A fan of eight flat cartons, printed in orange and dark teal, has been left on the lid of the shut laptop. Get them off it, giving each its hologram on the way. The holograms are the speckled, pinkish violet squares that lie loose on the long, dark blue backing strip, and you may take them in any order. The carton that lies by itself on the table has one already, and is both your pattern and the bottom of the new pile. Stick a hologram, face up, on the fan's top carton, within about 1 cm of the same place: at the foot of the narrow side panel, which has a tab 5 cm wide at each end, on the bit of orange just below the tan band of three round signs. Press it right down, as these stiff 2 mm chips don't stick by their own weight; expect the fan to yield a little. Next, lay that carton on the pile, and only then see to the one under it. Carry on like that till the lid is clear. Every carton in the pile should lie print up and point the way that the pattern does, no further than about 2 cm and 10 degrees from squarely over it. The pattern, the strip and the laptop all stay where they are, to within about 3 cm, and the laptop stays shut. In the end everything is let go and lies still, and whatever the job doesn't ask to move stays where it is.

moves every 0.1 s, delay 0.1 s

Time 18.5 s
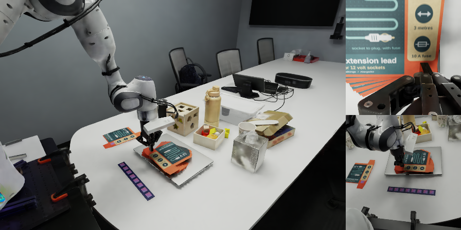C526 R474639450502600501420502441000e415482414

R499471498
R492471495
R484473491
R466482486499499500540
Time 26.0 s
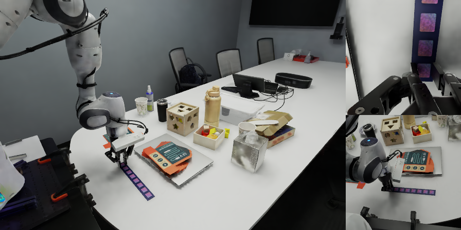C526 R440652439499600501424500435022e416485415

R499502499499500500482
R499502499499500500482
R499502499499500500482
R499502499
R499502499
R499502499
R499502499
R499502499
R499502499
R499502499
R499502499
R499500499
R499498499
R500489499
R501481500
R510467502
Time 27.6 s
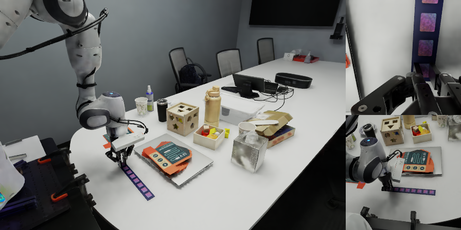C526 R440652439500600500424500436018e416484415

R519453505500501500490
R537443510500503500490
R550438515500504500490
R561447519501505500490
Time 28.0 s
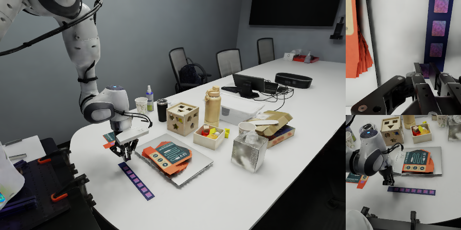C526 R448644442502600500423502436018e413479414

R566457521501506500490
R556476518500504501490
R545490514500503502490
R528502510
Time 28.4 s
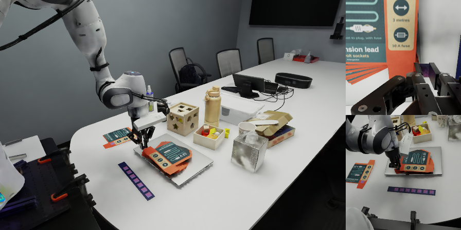C526 R467633448504600502420504440018e412475411

R518510506
R509511503
R504509503
R501505503
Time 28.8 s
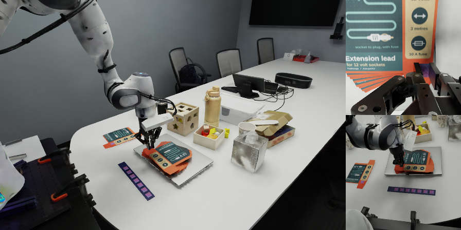C526 R473635449504600501419504441018e415479412

R501501504
R500499504
R500498503
R500499503
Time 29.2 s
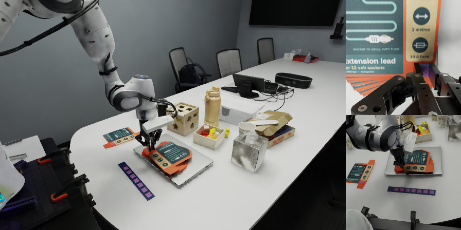C526 R474638449504600500419503441018e415481413

R500499503
R500499503
R500499503
R500499503
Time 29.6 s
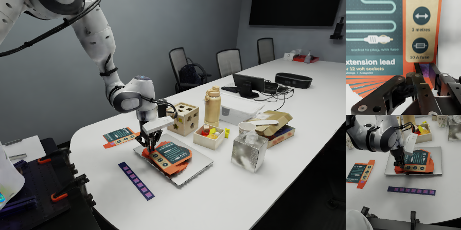C526 R473639449503600500419503441018e416482413

R501499503
R501498503
R501496503
R501495503
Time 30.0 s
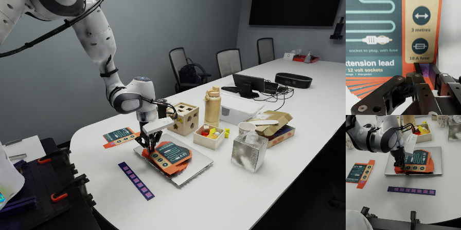C526 R473640449503600500419502441018e416482413

R501495503
R500495503
R500495501
R499496500
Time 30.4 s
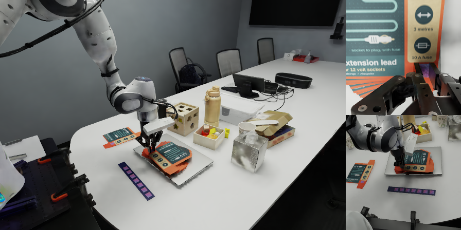C526 R474640450503600501419503442018e417482413

R498496500
R497496499
R497497499
R497497499
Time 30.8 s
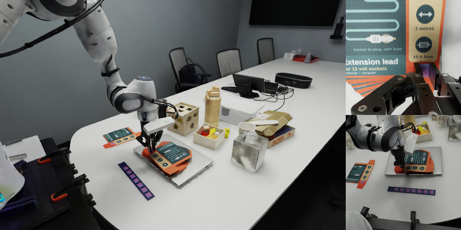C526 R474639450503600501419503442018e417482413

R498498498
R498499498
R498500497
R499500497
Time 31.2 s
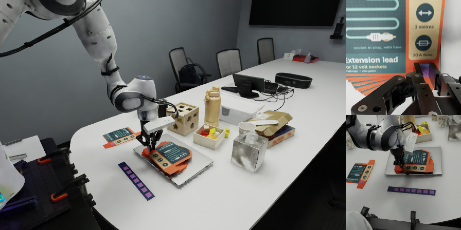C526 R474639450502600501419502441018e417482413

R499500498
hold
hold
hold
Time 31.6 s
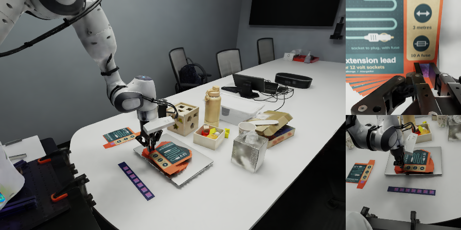C526 R473639450502600501419502441018e417482412

hold
R500501501
R500502502
R500504503
R500505504
R500506504
R500507504
R500507503
R500508503
R501508503
R501507502
R501507502
R501507502
R501507502
R502506503
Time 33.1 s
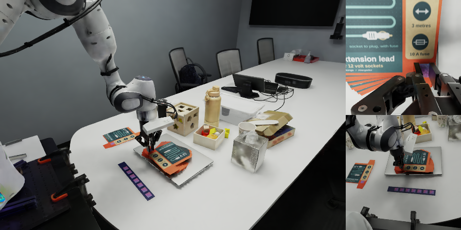C526 R472639450501600501419502441018e417482413

R504504504
R505502504
R504501504
R503500502
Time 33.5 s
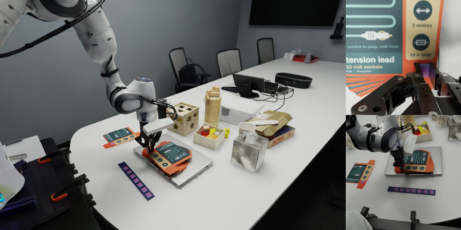C526 R473641450501600501420502441018e417483413

hold
hold
hold
hold
R499501500499501500514
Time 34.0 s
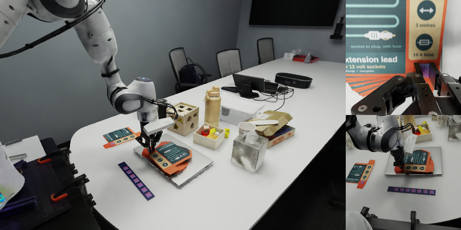C526 R473641451502600501420502441018e417483413

R500502500499500500510
R500501500499500500510
hold
R500496499
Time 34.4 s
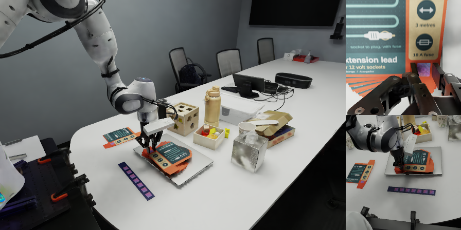C526 R473641451502600501419502441027e417483414

R500493499
R500489500498500499500
R500485499497500498500
R500484499496500498500
R499483499495500499500
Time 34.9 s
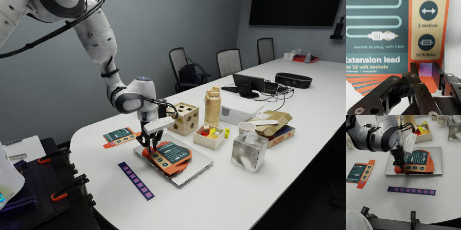C526 R474640452504600500419503441028e416483414

R497485498495500499476
R496487496496500500476
R496491495497500501480
R495494494497500502490
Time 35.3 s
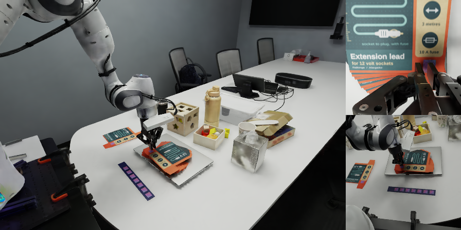C526 R475638453507600498419505441009e413483416

R496496493497500503500
R496498493497500503500
R496500494498500502500
R496502495498500502496
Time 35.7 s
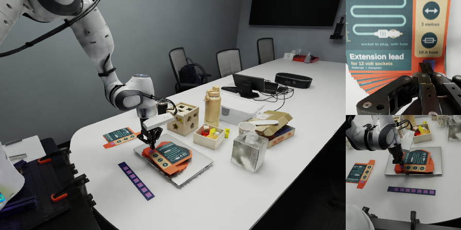C526 R475638453507600498419504441004e413483416

R496504495498500502514
R497506496
R497507497
R498507498499500502491
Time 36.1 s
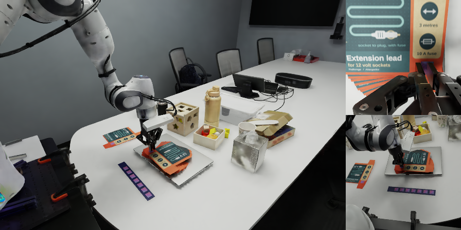C526 R475639452507600497419503441015e413483417

R499508499499500502486
R499508500499501501489
R500508500
R500508501
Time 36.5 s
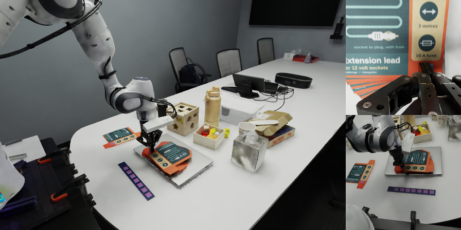C526 R474641451506600496419503441004e413485417

R499507499
R497508498
R496508497
R495509496
R495509496
R495509496
R495509496
R495509496
R495509496
R495508496
R495508496
R495508496
R496499497
R498489498
R498483498
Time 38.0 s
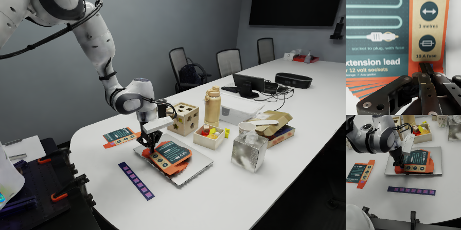C526 R474642451506600496419503441004e414485418

R497477498
R492480503502500502540
R486485507505500503540
R481495509506500504540
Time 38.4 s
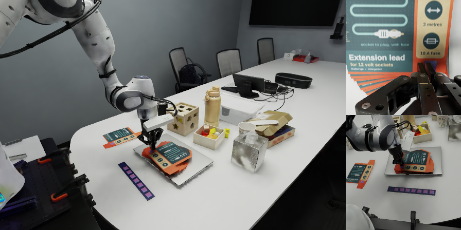C526 R475639454507600498419505441012e414484417

R481503509507500504540
R485506505506500503540
R489508502505500502536
R493508500503500501526
